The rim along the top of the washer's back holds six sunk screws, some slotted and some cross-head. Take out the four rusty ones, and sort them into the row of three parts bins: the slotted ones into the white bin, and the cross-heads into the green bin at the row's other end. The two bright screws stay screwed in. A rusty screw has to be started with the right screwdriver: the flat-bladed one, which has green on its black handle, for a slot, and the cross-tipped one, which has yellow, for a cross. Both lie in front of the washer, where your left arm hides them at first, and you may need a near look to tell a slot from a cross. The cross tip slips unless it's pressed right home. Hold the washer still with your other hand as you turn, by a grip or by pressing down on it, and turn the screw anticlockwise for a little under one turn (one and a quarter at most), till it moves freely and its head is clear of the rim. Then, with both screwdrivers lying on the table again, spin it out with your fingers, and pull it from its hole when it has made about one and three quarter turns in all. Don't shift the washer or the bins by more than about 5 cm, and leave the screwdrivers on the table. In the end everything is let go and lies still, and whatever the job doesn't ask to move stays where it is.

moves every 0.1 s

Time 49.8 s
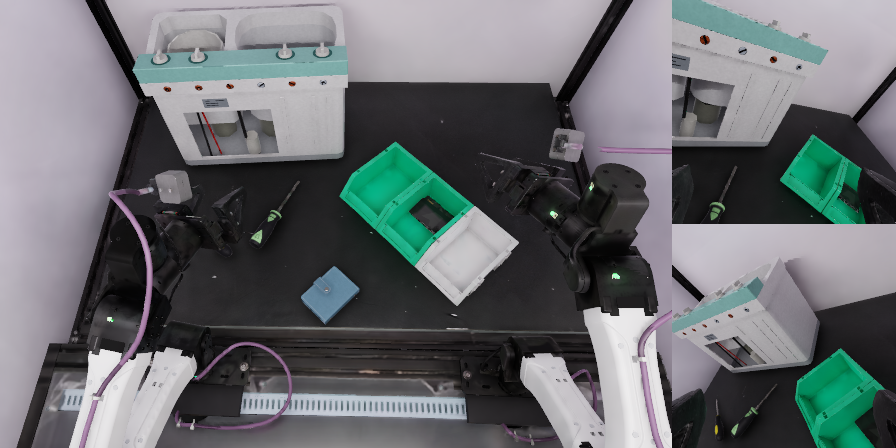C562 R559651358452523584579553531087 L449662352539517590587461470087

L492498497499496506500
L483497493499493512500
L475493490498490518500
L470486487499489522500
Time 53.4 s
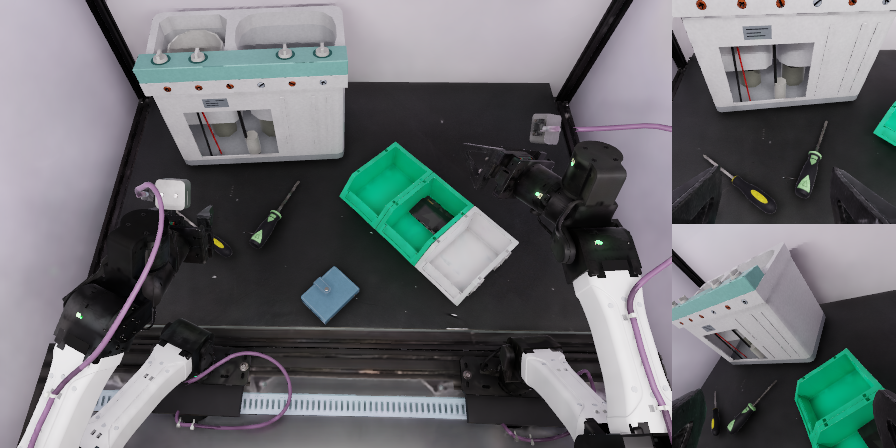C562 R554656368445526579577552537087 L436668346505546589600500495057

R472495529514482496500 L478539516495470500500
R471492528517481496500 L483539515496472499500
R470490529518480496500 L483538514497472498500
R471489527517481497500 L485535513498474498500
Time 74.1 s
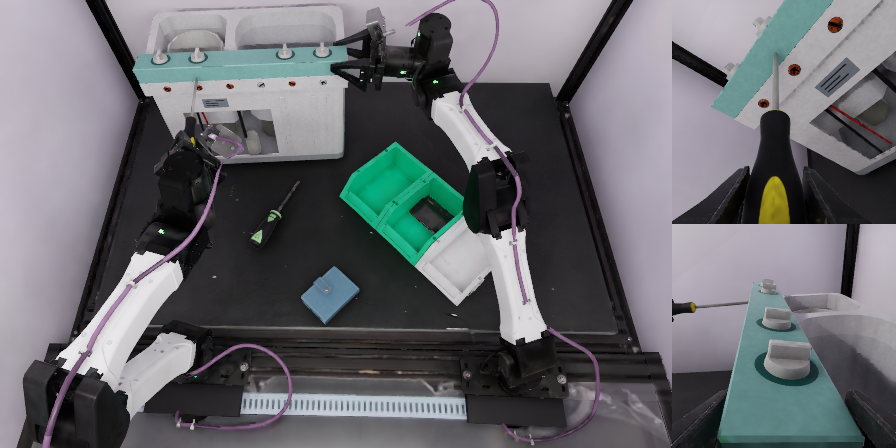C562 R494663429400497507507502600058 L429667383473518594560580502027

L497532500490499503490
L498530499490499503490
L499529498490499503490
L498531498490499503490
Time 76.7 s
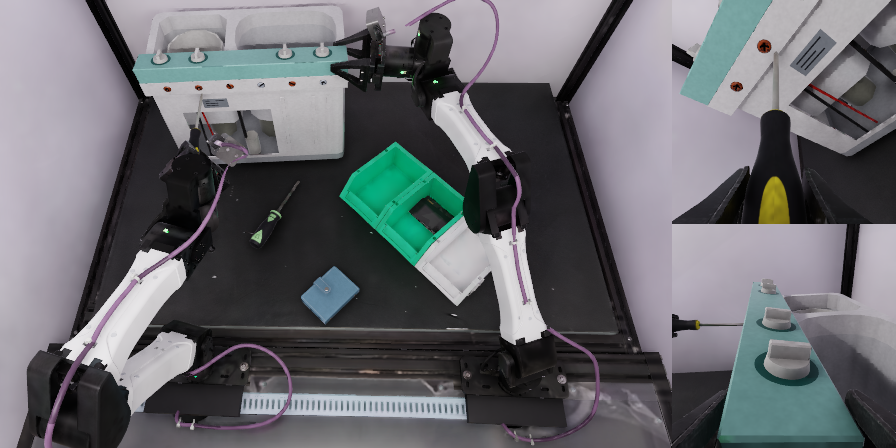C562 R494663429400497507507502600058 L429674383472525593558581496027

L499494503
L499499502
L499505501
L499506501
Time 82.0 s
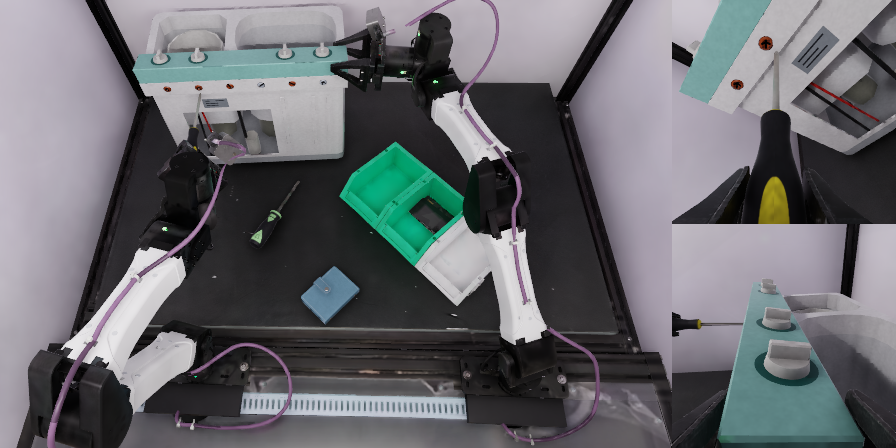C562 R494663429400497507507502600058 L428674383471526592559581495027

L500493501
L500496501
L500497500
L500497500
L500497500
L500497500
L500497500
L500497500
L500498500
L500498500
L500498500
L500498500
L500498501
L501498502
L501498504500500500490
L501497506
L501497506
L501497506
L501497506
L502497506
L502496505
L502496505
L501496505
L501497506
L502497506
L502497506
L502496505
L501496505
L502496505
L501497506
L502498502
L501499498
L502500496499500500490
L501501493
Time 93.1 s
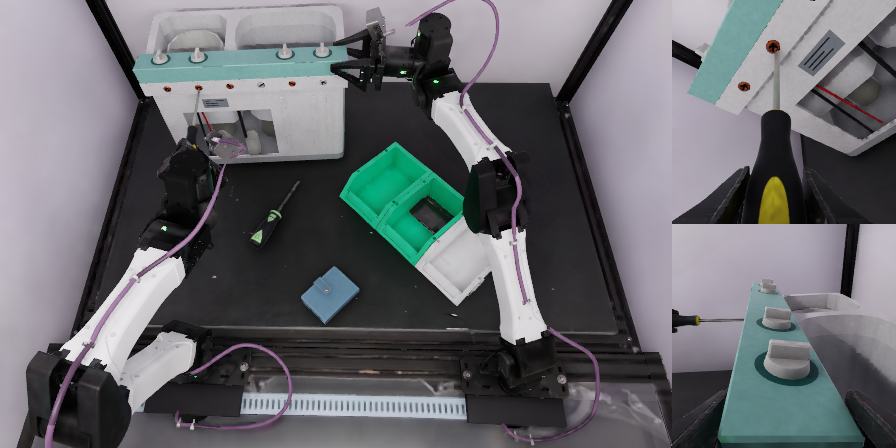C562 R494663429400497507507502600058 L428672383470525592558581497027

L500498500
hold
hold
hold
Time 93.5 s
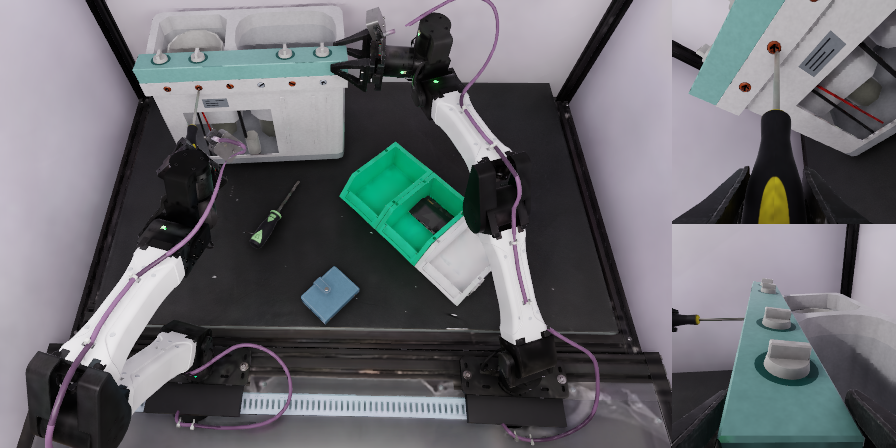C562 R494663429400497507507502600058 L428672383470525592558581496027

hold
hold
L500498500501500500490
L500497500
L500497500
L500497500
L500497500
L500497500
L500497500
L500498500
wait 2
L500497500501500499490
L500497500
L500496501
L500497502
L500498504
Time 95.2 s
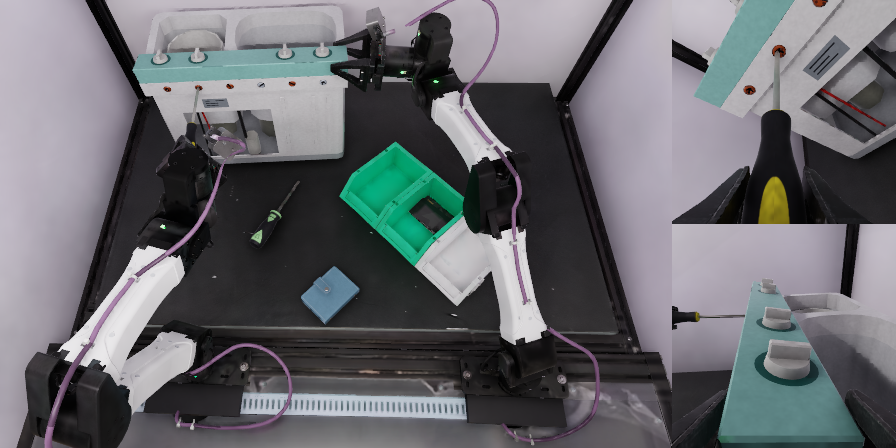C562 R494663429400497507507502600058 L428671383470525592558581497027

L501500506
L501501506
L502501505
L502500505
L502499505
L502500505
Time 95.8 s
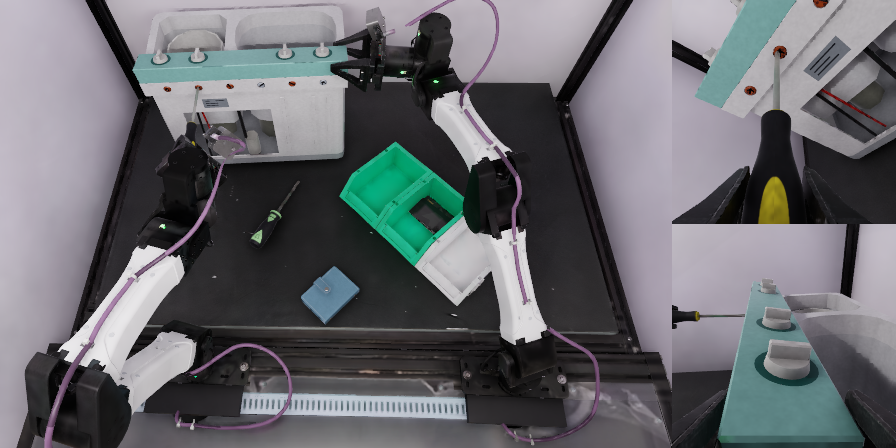C562 R494663429400497507507502600058 L428671383470525592558581497027

L502500505
L502499504
L502499504
L502499504
L501499504
L501499504
L502499504
L502499504
L501500503
L501502502
L501502501
L501502500
L501503500
L501504500
L501505501
L501505501
L501505501
L502505501
L501505501
L501505501
L501505501
L502504501
L501504501
L500504500
L501504500
L501504500
L501504499
L499503498
L500503498
L500503498
L501503498
L500503498
L500503498
L500503498
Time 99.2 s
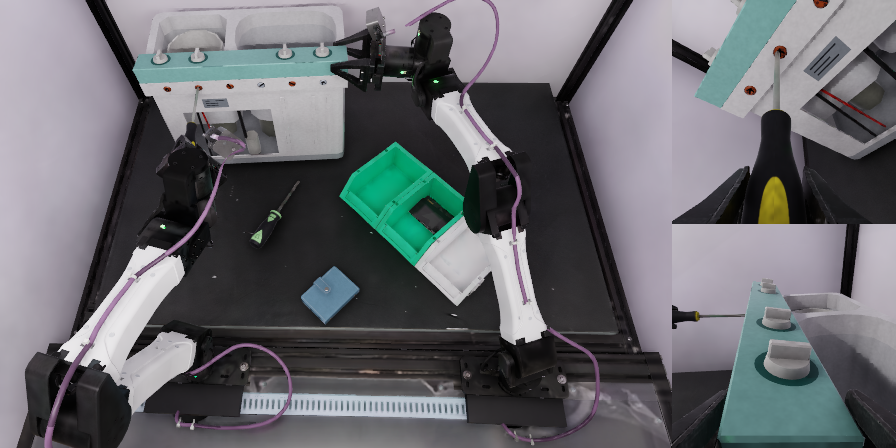C562 R494663429400497507507501600058 L428671383470524592559581498027

L501503498
L500502498
L500502498
L498502498
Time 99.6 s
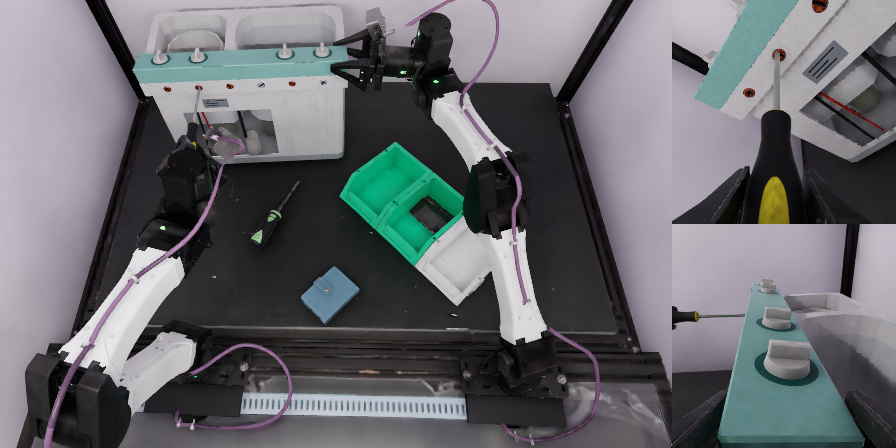C562 R494663429400497507507501600058 L428671383472524593559580498026

L499503499
L498503499
L499503499
L498504500
L498504500
L498504500
L499503500
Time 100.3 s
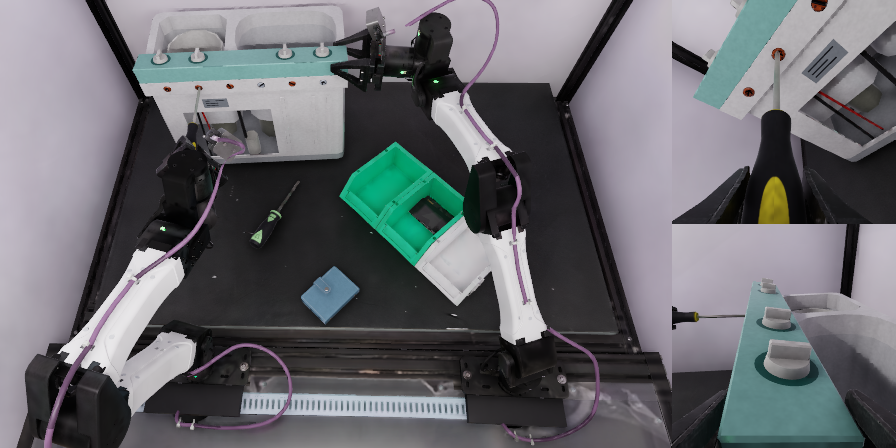C562 R494663429400497507507501600058 L428671383471524593559580497026

L499503500
L499503500
L499503500
L499502500
L499502500
L499502500
L499502500
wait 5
L500500502
L499499503
L500498505500499501490
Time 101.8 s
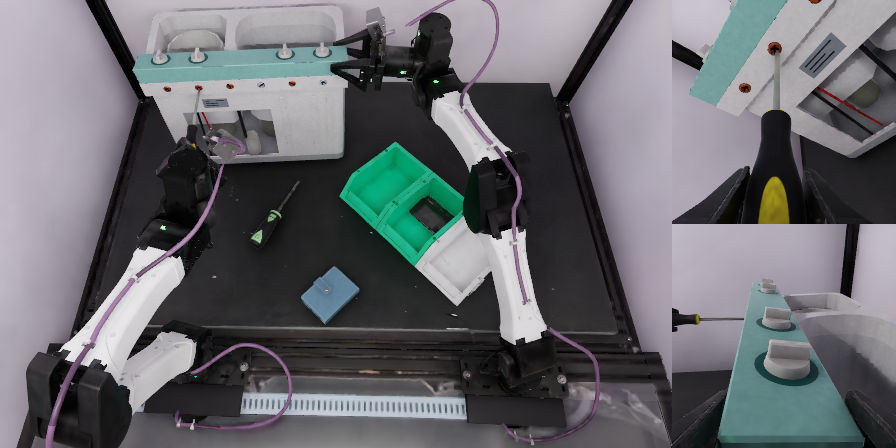C562 R494663429400497507507501600058 L428672383471525592559581497026

L500496506
L500495505
L501493505
L501493504
L501493504
L501492504
L501493504
L501493504
L501493504
L501493504
L501493504
L501493504
L501493504
L501493504
L500492502
L499491499503500500490
L499491499503500500490
L499491499503500500490
L500493500
L500493500
L500493500
L499493500
L500493500
L500493500
L500493500
L500494500
L500494500
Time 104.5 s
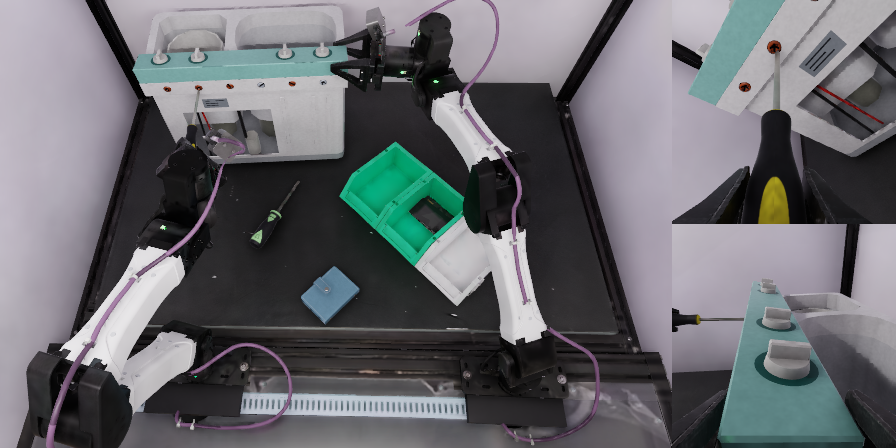C562 R494663429400497507507501600058 L427672383470525592558581496026

L500494500
L500494500
L500495500
L500497500
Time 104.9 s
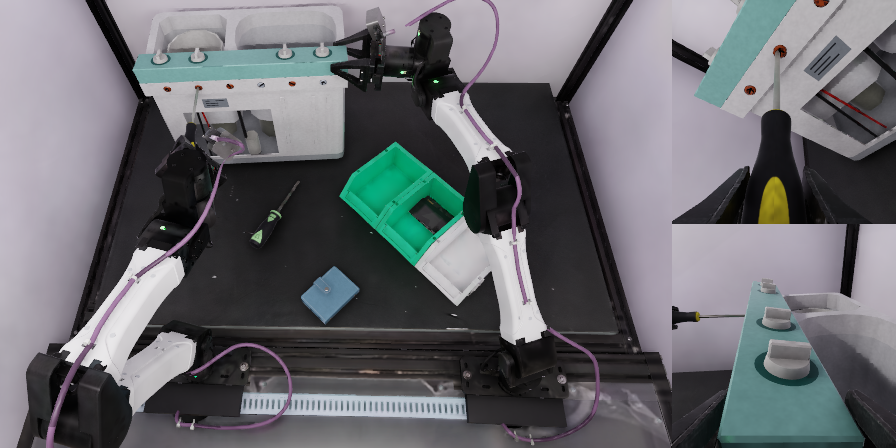C562 R494663429400497507507501600058 L427671383471524593559581498026

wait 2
L500500500
L500501500
L500501500
hold
L500501500
L500501500
L500502500499500500490
L499502499
L500502499
L500502500
L500502500
L500502500
L499502499
L500502500
L500502500
L500502499
L500502500
L500502500
L500502500
L500502500
L500502500
L500502500498500504490
L500501500497501507490
L500501500497501507490
L499501500498501505490
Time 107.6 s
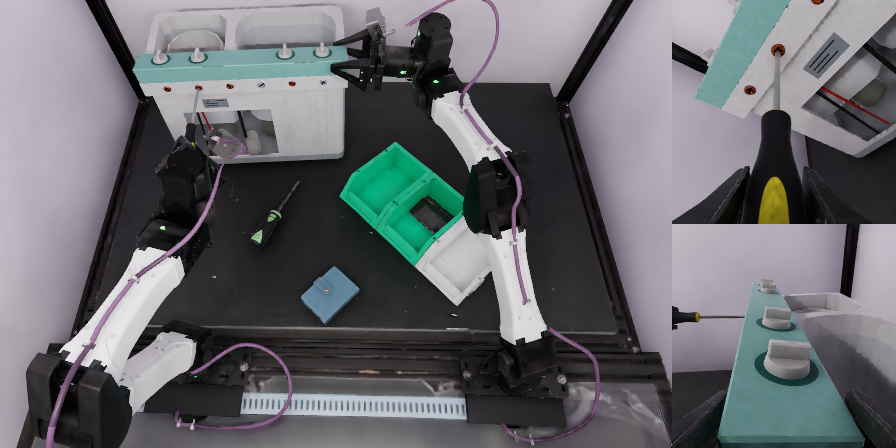C562 R494663429400497507507501600058 L427671383470524592556583496026

L500500500498500503490
hold
hold
hold
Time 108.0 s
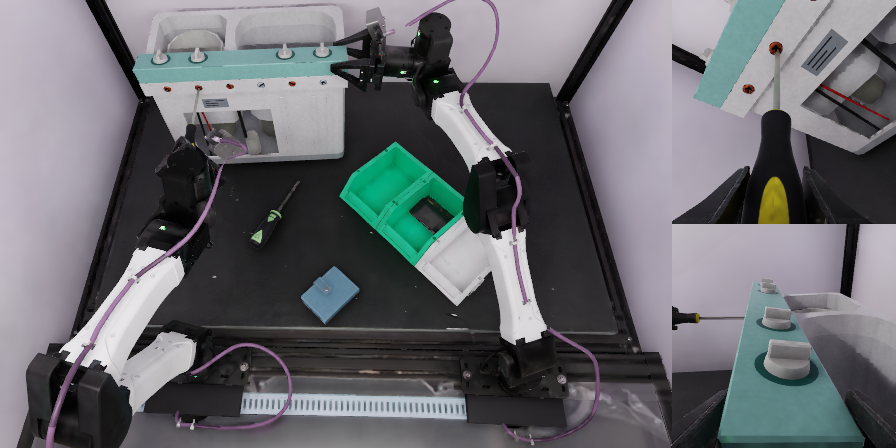C562 R494663429400497507507501600058 L427671383470525592555584495026

hold
hold
hold
hold
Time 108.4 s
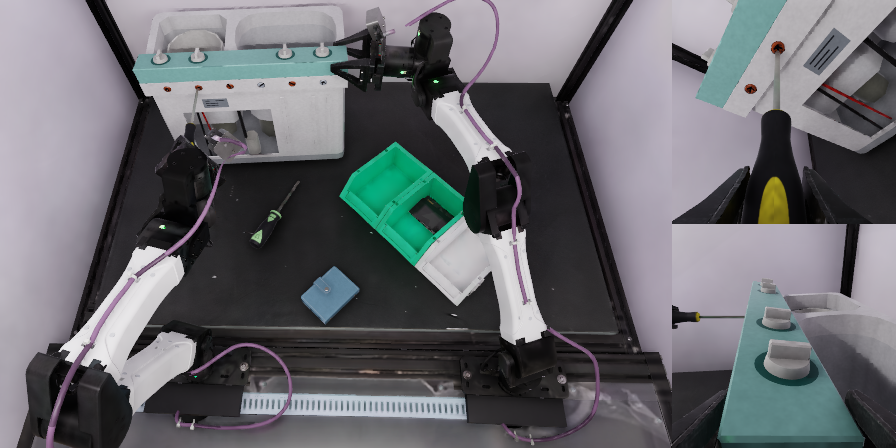C562 R494663429400497507507501600058 L427671383469525592554584495026

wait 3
L501500500502500495490
L503500500504499490490
L503500500504499491490
L503500500503500492490
L503500500502500494490
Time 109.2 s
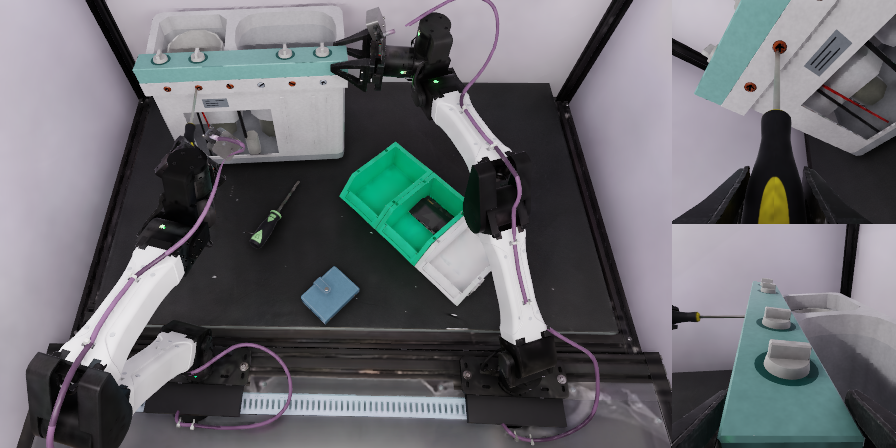C562 R494663429400497507507501600058 L427671383469525592557582497026

L503500500502500495490
L503500500502500496490
L503500500502501496490
L502500500502501497490
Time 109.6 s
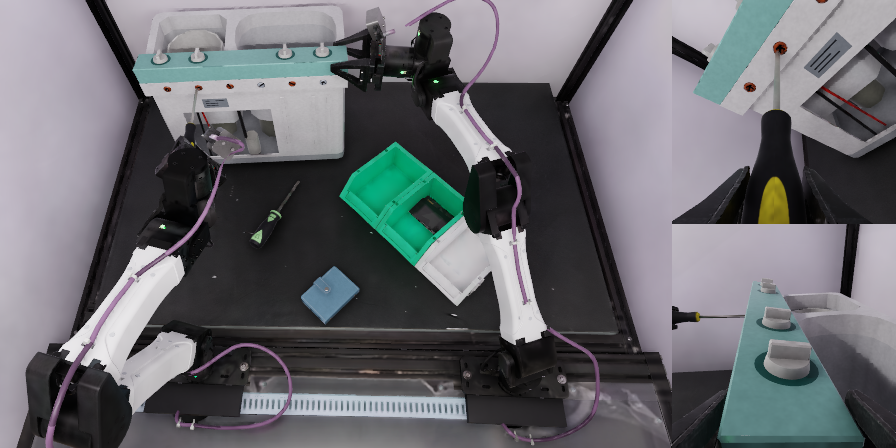C562 R494663429400497507507501600058 L427671383470525592559580498026

hold
hold
L502501500
L503501500
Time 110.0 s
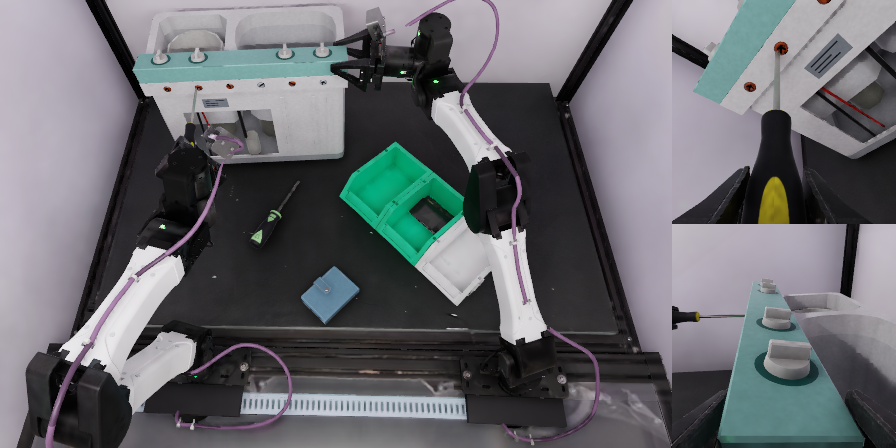C562 R494663429400497507507501600058 L427671383470525592560580499026

L503501501
L503501502500501500490
L503501504
L503500507
L503500507
L502500506
L502498505
L502498505
L502498505
L502499506
L502498505
L503498505
L503498505
L502498505
L502498505
L502498505
L502498505
L502498505498502506490
L502498504497504512490
L502498503497503511490
L502498502498503510490
L502499502498503507490
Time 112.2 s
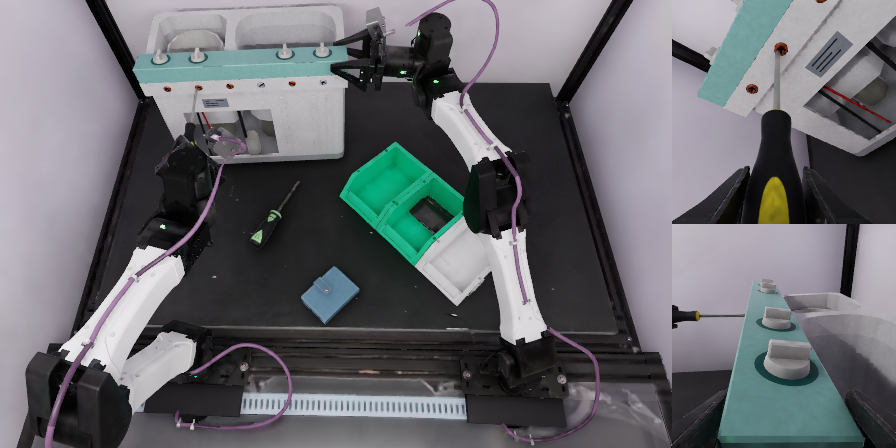C562 R494663429400497507507501600058 L427671383469524592556583497026

L502499502498502505490
L502499502499502504490
L503499502499502504490
L503499502499502504490
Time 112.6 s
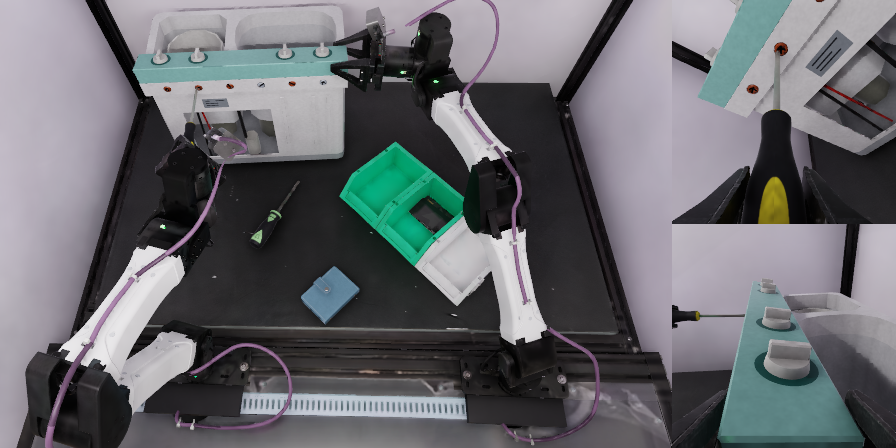C562 R494663429400497507507501600058 L427671383469524592555584497026

L503500502499502503490
L503499502499502503490
L503500502499502503490
L503499502499502502490
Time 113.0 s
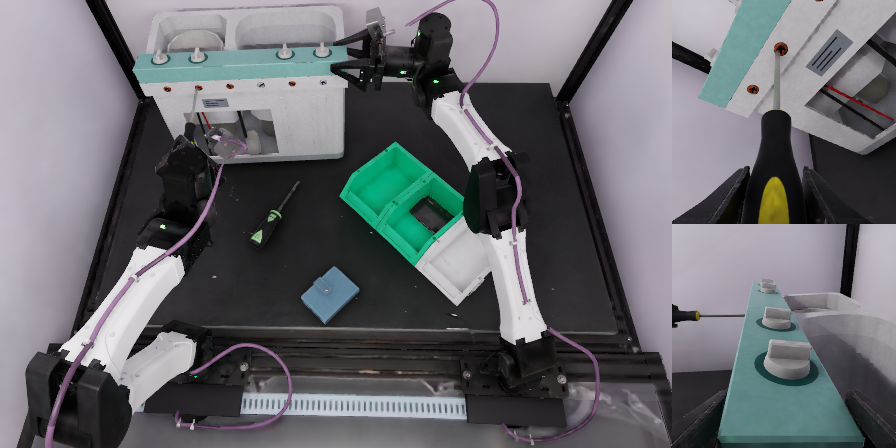C562 R494663429400497507507501600058 L427671383469524592554584496026

L503500502499502502490
L503500502499502502490
L503500502
L503500502499502502490
L505502503498503502490
L507504504497505502490
L508504505497505502490
L508504505497505502490
L508504506497505502490
L508504506497505502490
L508504506497505502490
L508504506497505502490
L508504506497505502490
L508504506497505502490
L508504506497505502490
L508504506497505502490
L508504506497505502490
L508504506497505502490
L508504506497505502490
L508504506497505502490
L508504506497505502490
L508504506497505502490
L507503503497504502490
L506504501497504502490
L506503501497504502490
L505502501498504502490
L505501500498504502490
L505500500498504501490
L505501500498504501490
L506502501498504502490
L506502501498504502490
L506502501498504502490
L506502501498504502490
L506502501498504502490
L506502501498504502490
L505502501498504502490
L506502501498504502490
L506502501498504502490
L506502501498504502490
L505502501498504502490
L505502501498504502490
L505502501498504502490
L505502500498504502490
L505502500498504502490
L504502500498504502490
L504502500498503501490
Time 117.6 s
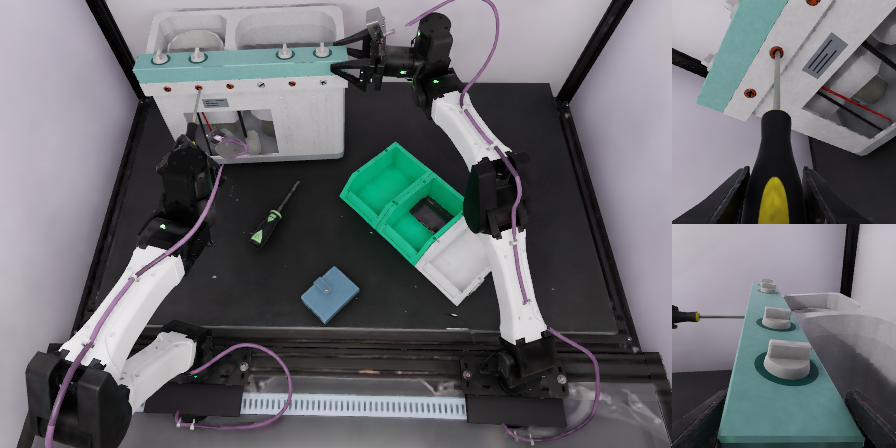C562 R494663429400497507507501600058 L428671383470524592553585495026

L501501499
L501501499
L501501499
L501501499
L501501499
L501501499
L501501499
L501502499
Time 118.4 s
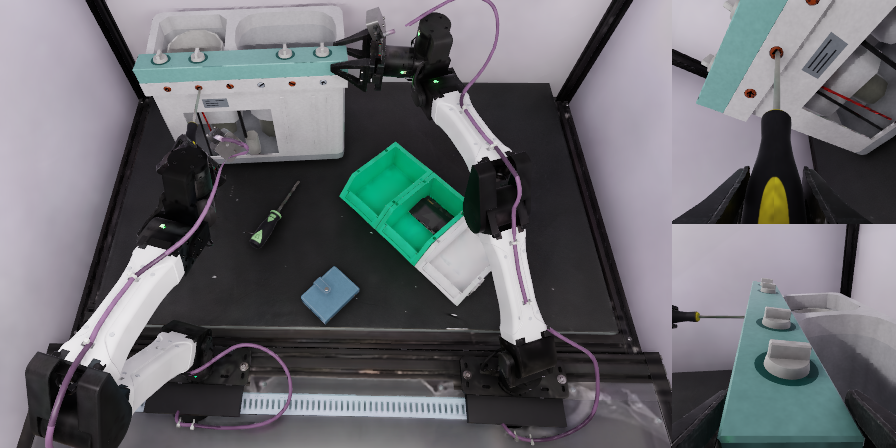C562 R494663429400497507507501600058 L428671383470525592553585494026

L501502499
L501502499
L501502499
L501502499
hold
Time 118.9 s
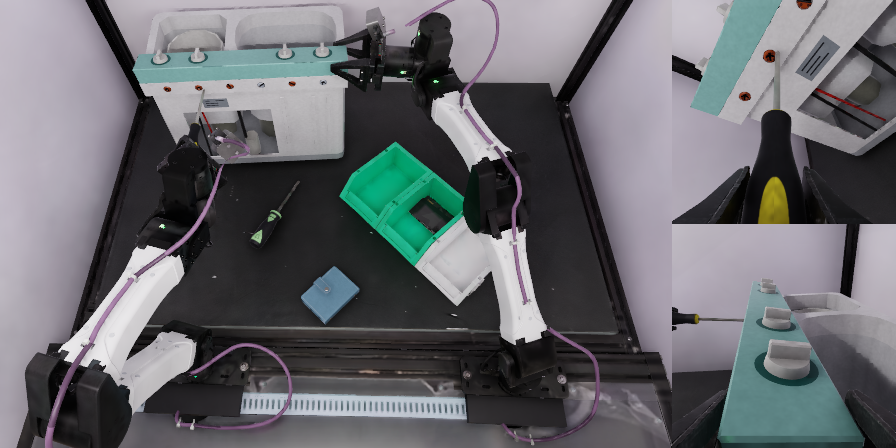C562 R494663429400497507507501600058 L429671383473526593553585491026

L498500499
L495498499501497501490
L494497499502496501490
L494498499502497501490
L494498499502497500490
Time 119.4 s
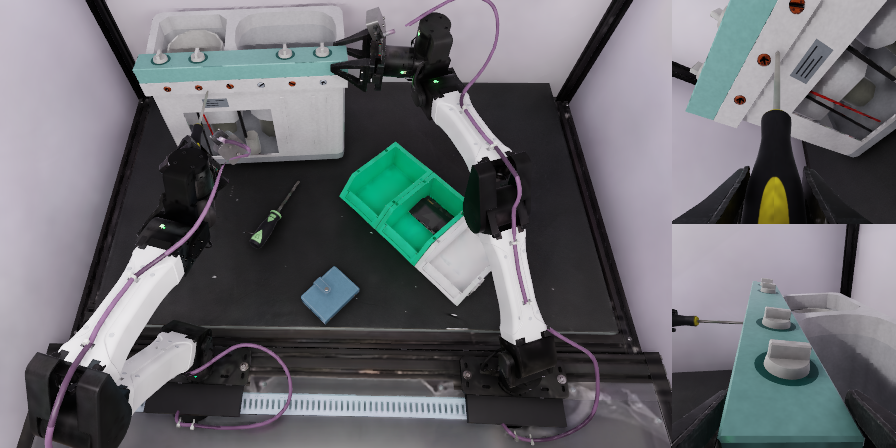C562 R494663429400497507507501600058 L430672383475526593552585490026

L495498499502497500490
L496498499501497500490
L496499500
L498500500
